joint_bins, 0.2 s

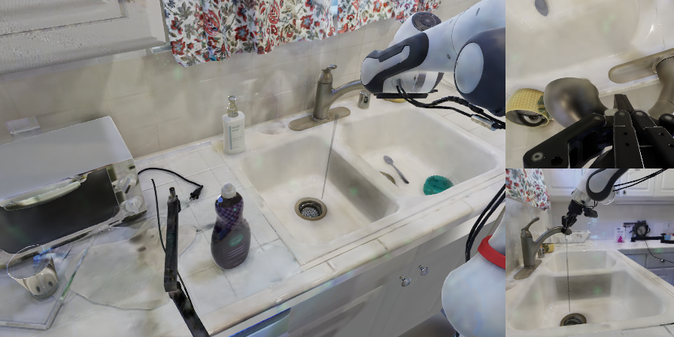R joints 1 22 -1 -106 2 164 -2, 776 4 386, 57 1 -82, -2 100 0, 0. Camera -280 407 957, 77 -1 -64, -1 -100 0

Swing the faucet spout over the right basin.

126 131 129 133 129 126 126 0
